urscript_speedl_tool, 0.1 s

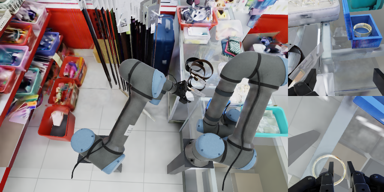R 508 1201 359, -1 100 0, 88 1 48, 23. L 351 1130 601, 81 58 -7, -13 6 -99, 87. Camera 1241, 0 88 47, 100 0 0

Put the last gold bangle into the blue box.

speedl(in_tool([-0.024, 0.009, 0.003, 0.06, -0.01, 0.18]), a=5) # right
rq_move(188) # right
speedl(in_tool([0.000, 0.000, 0.000, 0.00, 0.00, 0.00]), a=5) # left
rq_move(0) # left
